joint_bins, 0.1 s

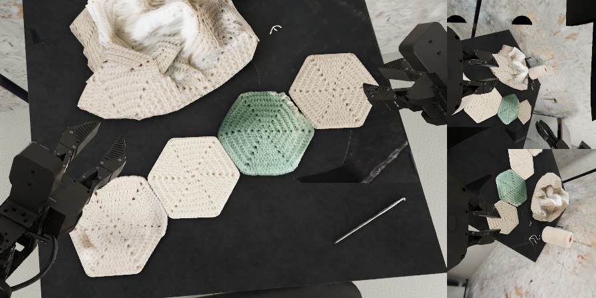R joints 1 -37 -1 -138 10 80 56, 452 -278 109, 52 30 -80, 63 -77 12, 34. L joints 7 36 5 -162 21 85 -17, 397 168 186, 72 -33 -61, -58 -78 -26, 35. Camera 155 -24 859, 28 3 -96, -14 -99 -7

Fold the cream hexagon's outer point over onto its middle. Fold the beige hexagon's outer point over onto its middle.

112 116 151 131 127 132 132 75 103 149 108 137 179 129 159 75
